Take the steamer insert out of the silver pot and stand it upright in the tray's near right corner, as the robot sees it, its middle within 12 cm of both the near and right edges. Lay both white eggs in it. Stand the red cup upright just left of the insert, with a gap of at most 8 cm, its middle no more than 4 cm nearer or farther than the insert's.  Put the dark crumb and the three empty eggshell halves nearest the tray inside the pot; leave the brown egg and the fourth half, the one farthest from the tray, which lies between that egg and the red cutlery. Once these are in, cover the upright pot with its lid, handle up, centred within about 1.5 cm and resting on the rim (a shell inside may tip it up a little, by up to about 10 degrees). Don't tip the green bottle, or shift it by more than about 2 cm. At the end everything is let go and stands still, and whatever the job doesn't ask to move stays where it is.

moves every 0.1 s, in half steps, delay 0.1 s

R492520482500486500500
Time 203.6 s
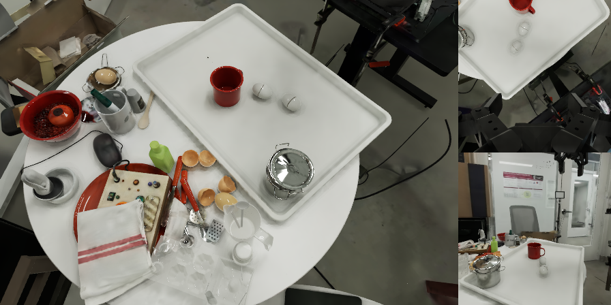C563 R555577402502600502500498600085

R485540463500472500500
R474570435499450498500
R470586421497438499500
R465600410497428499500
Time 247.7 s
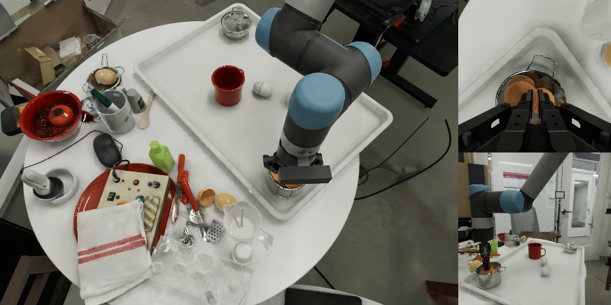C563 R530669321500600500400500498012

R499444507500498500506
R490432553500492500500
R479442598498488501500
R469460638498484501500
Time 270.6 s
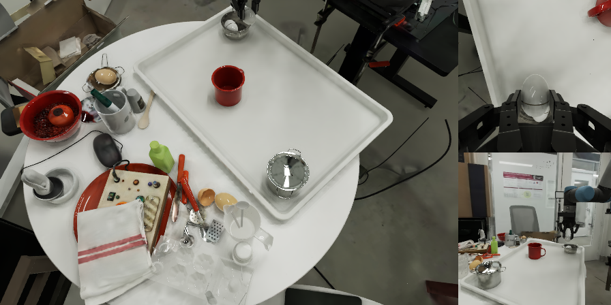C563 R510656446500600500413500450036

R480528584500526500490
R490524540500512500490
R495510518
hold
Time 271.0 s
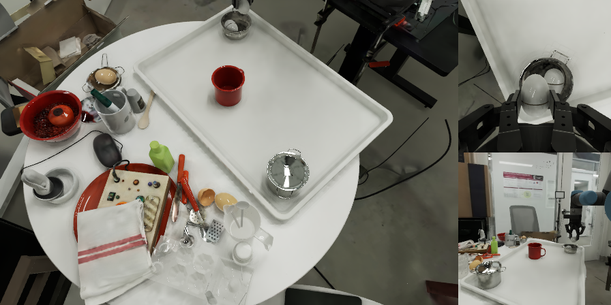C563 R507659460501600500407501463036

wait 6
R498522501
R496546502
R498560501
R502554499
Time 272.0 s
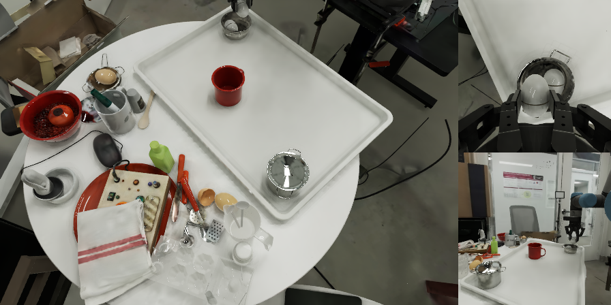C563 R507664460500600500407500463036

R504540498
R504532498
R504518498
R504510498
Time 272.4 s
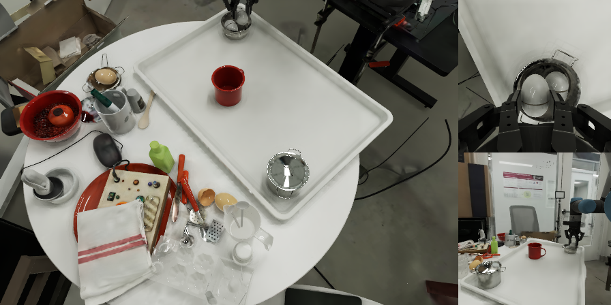C563 R507670460500600500407500463036

R504504498
R504504498
hold
hold
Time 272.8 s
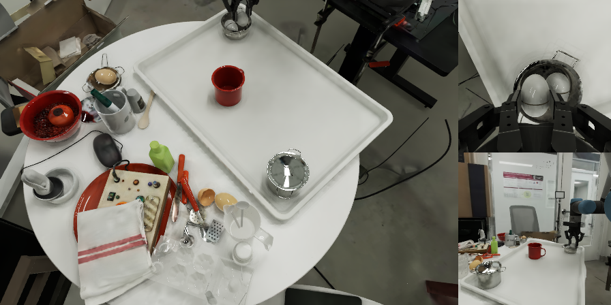C563 R507671460500600500407500463036

hold
R500500500500500500514
R500500500500500500511
R500468496500500500511
R498436492500500500507
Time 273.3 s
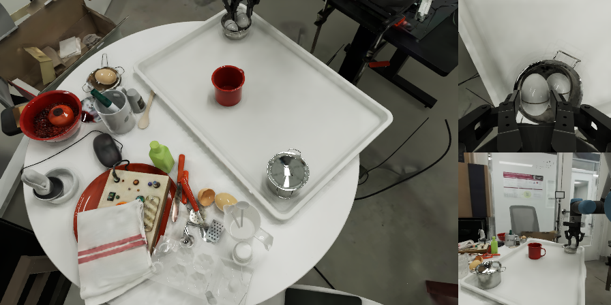C563 R507671460500600500407500463044

R483422444
R469432400
R456452359
R457460355
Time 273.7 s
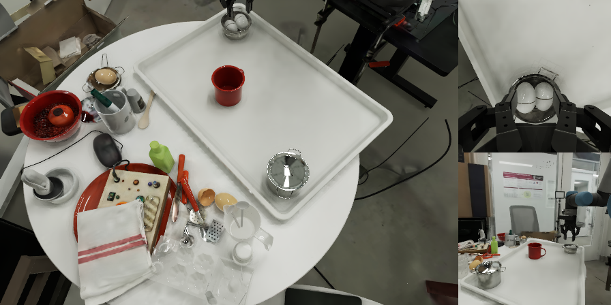C563 R504660448501600500407501463047

R454472349
R456474348
R454478349
R457478350
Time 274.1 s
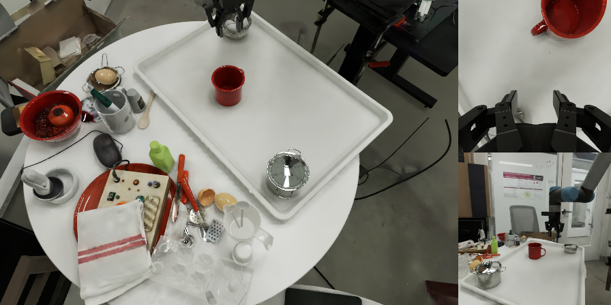C563 R496654422500600500407500463047

R458480354
R461482359
R466484384
R471488405
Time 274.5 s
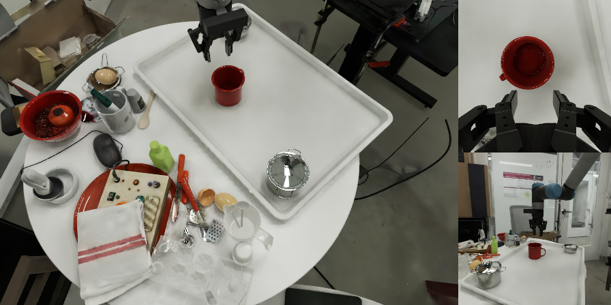C563 R489651396500600500407500463047

R485492449
R493496477
R502498499
hold
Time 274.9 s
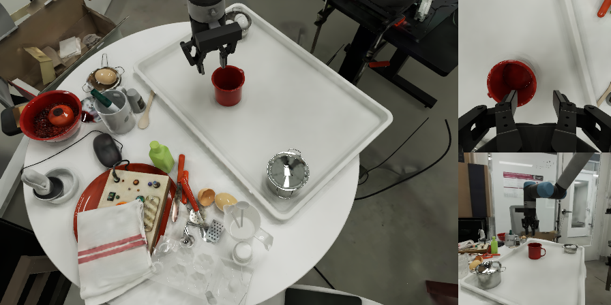C563 R486650387500600500407500463047

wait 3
R503522501500500500479
R505548502500500500479
R506566504500500500480
R504566503500500500494
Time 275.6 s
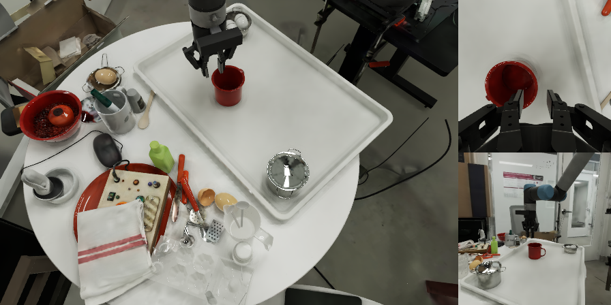C563 R487653387500600500407500463032

R501556502
R501550502
R501540502
R504534503
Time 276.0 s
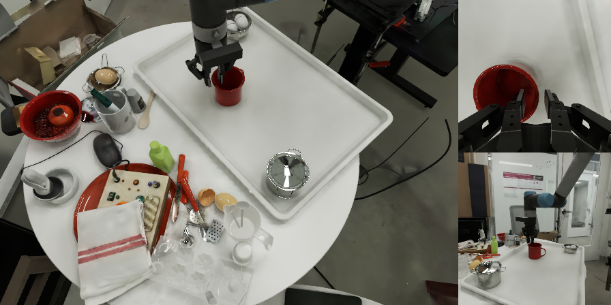C563 R487664387500600500407500463026

R502520504
R502510504
R501504502
R501504502
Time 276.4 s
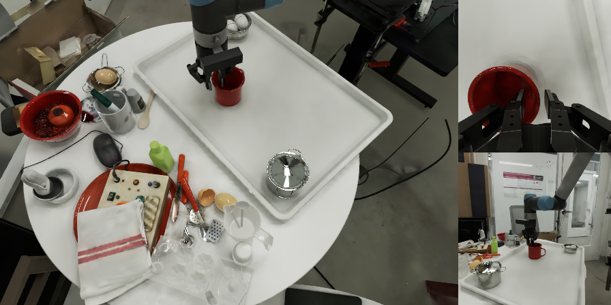C563 R487667387500600500407500463026

R501504502
hold
hold
R501502502500500500474
R501500502500500500474
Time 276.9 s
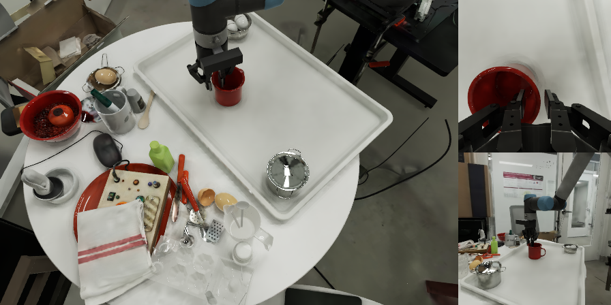C563 R487667387500600500407500463025

R500500500500500500476
R500500500500500500490
R500500500500500500491
R500500500500500500491
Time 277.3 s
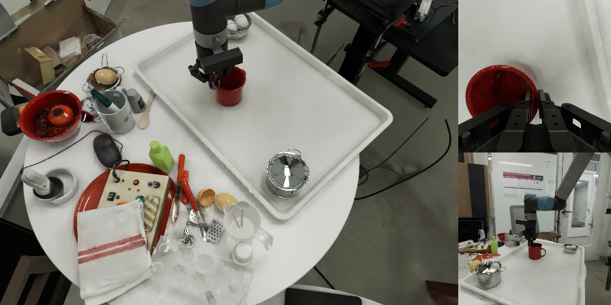C563 R487667387500600500407500463009

R503474505500500500491
R508448512
R528426542
R547424568
R564434596
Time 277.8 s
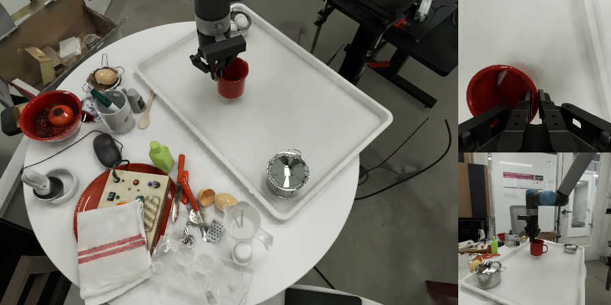C563 R490659392501600500407501463009

R568442603
R574458611
R575464613
R572498608
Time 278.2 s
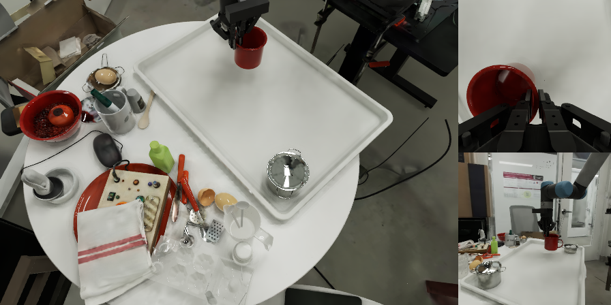C563 R503650410501600500407501463009

R569522605
R549558576
R533574551
R511574519
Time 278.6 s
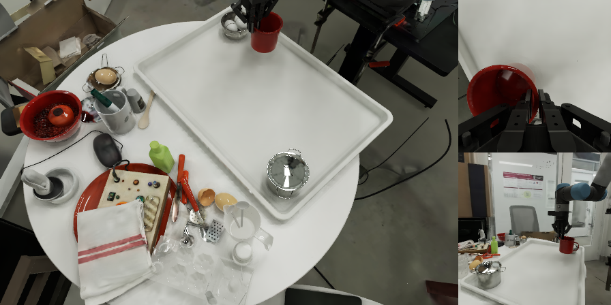C563 R514656427501600500407501463009

R507560510
R499536503
R501526502
R500510500
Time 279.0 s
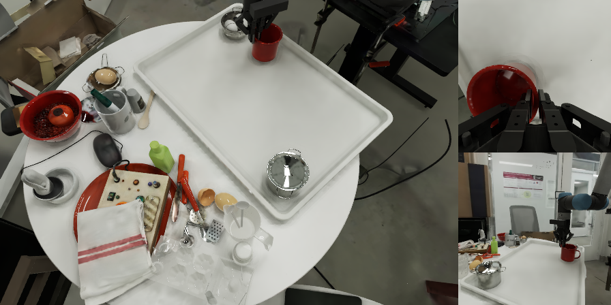C563 R515666429500600500407500463009

R500504500
hold
hold
R500498500500500500517
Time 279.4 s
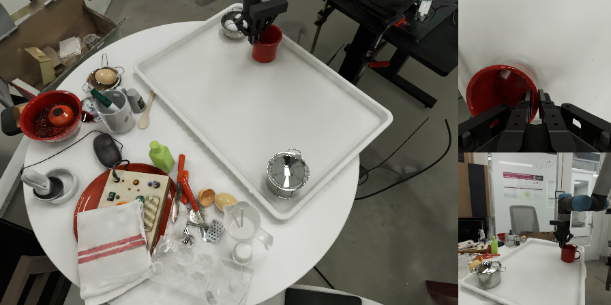C563 R515667429500600500407500463009

R500498500500500500517
R500474500500500500517
R500452500500500500508
R498414501
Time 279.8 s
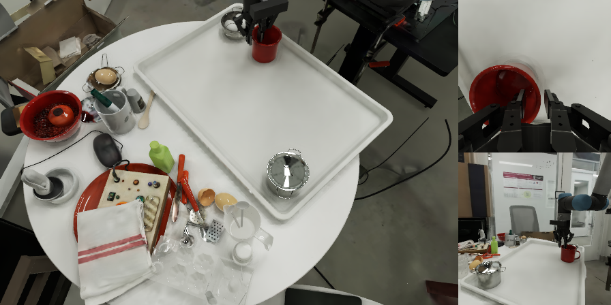C563 R516666429501600500407501463026

R498396501
R496382500
R496384500
R496402500
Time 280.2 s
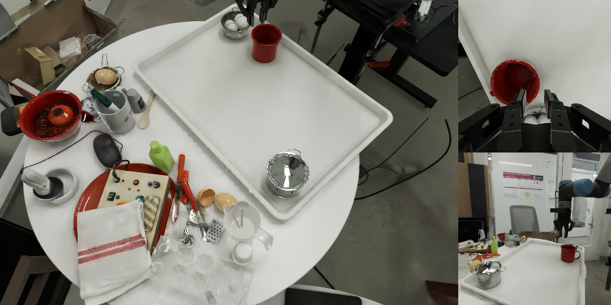C563 R516647429501600500407501463026

R496416500
R497454499
R497478499
hold
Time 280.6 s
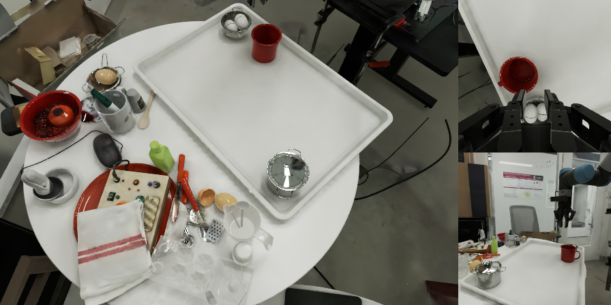C563 R516635429501600500407501463026

hold
hold
hold
hold
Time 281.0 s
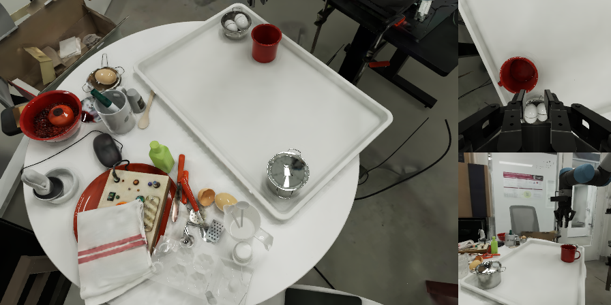C563 R516635429501600500407501463026

hold
hold
hold
hold
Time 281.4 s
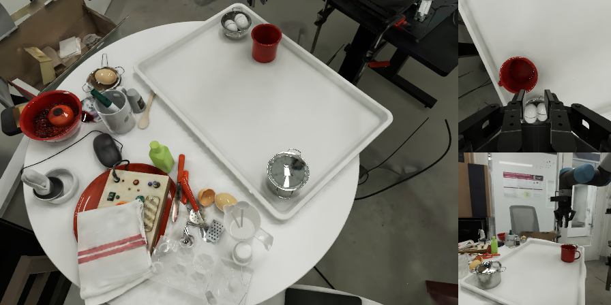C563 R516635429501600500407500463026

hold
hold
hold
hold
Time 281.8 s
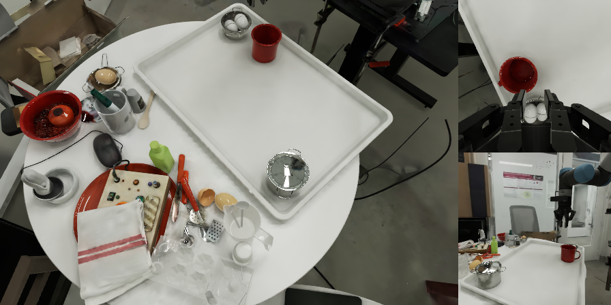C563 R516634429500600500407500463026

done
